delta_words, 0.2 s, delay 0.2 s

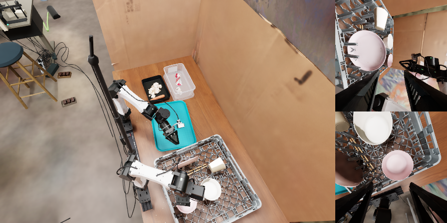R 87 1031 138, 15 99 -1, -11 0 -99, 71. L 49 1015 414, 56 33 -76, 14 -94 -31, 52. Camera 1277, 0 85 53, 100 0 0

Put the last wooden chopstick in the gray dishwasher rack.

done
